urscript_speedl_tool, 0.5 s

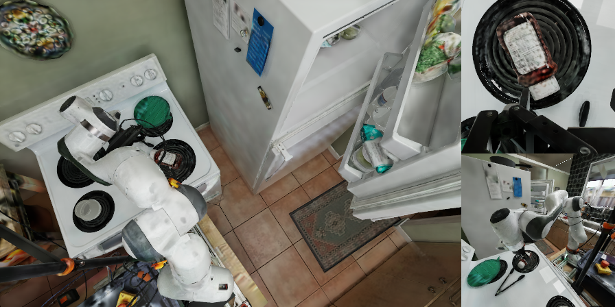R -400 925 347, 33 94 -13, -67 14 -73, 88. Camera 1073, 0 94 35, 100 0 0

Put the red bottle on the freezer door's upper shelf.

speedl(in_tool([0.029, -0.066, 0.054, 0.09, 0.19, -0.55]), a=5)
rq_move(0)
